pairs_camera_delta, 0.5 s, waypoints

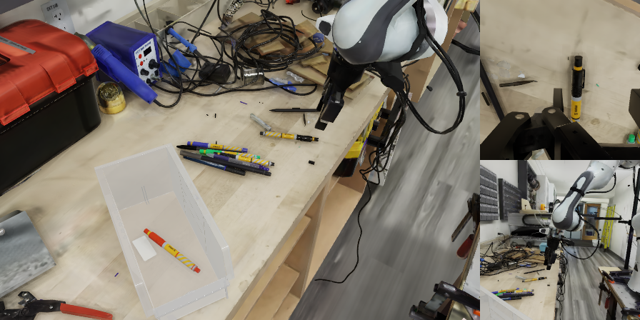R 176 -94 894, -22 66 72, -19 69 -69, 58. Camera 652, 0 -70 -71

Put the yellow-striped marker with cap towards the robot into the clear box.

position x=-4 y=-6 z=+4 rotation rx=+0.7 ry=-0.8 rz=+0.3 grip=-1
